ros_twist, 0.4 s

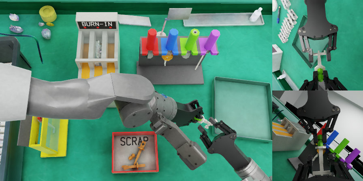R 302 -187 215, 74 64 18, 40 -65 64, 31. L 317 -154 242, 6 -69 -73, -40 65 -65, 11. Camera 155 24 838, 38 -3 -93, -2 -100 2

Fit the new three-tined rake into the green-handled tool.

right_twist: {linear: {x: 0.018, y: 0.015, z: 0.004}, angular: {x: 0.00, y: 0.01, z: -0.01}}
right_gripper: {position: 0.026}
left_twist: {linear: {x: 0.000, y: -0.001, z: 0.001}, angular: {x: 0.00, y: 0.00, z: 0.00}}
left_gripper: {position: 0.000}
